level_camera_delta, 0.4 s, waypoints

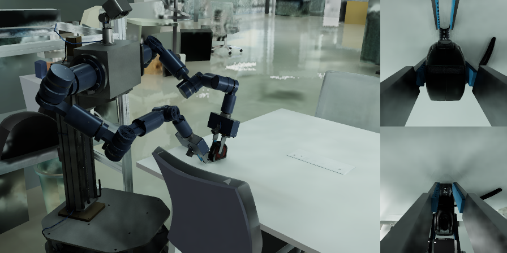R 61 829 1824, 42 85 32, -61 1 79, 22. L 124 797 1871, -24 95 -19, -61 0 79, 42. Camera 852, 0 34 94, 100 0 0

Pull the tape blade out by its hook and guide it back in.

R507500504500500500478 L495500495499500500458
